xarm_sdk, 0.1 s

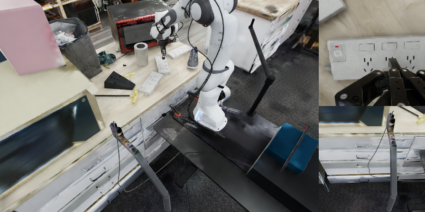R -118 -484 84, -3 6 -100, 61 79 2, 0. Camera 760 334 921, -47 -46 -76, -70 71 0
arm.set_servo_cartesian([-118.0, -484.3, 84.4, 178.6, -3.5, 142.2])
arm.set_gripper_position(0)

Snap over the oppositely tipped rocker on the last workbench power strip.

arm.set_servo_cartesian([-31.8, -463.5, 76.3, 186.4, -6.4, 135.4])
